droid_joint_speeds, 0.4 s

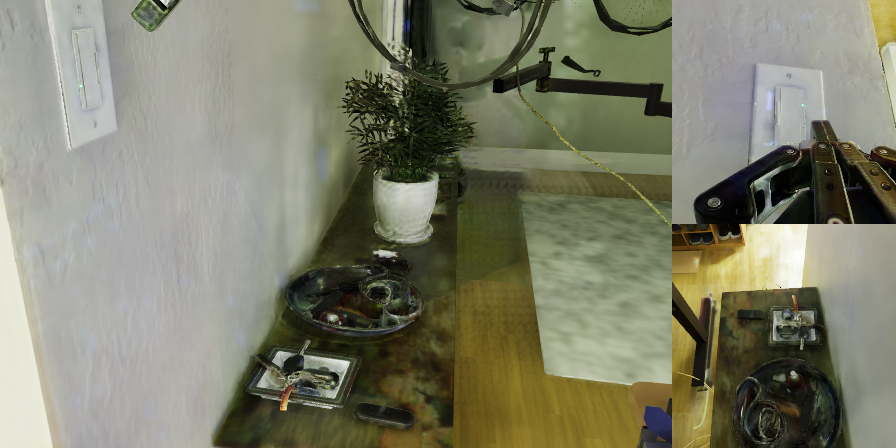R joints 8 -13 -7 -126 13 158 -20, 645 17 602, 70 12 -70, -17 99 0, 0. Camera 405 508 622, 17 -92 -36, -98 -18 0

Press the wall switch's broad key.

[0.02, 0.17, -0.03, 0.11, 0.10, 0.05, -0.09, 1.00]
